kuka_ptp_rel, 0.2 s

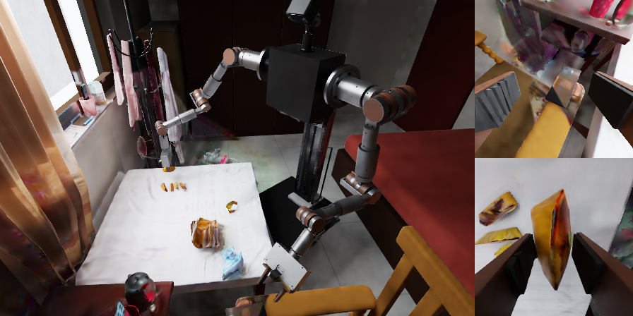R joints -81 57 99 -55 35 74 18, 576 -594 84, 0 1 -100, -54 -84 -1, 37. L joints -81 -89 92 -99 13 44 -21, 665 458 218, 74 0 -67, 0 -100 0, 72. Torso joints 581. Base. Camera 1049 778 1111, -50 -66 -56, -80 61 0

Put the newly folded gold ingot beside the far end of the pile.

R: PTP_REL {A1 -0.10, A2 -0.16, A3 -0.01, A4 -0.21, A5 0.12, A6 -0.09, A7 -0.13}
R: GRIP(34.2)
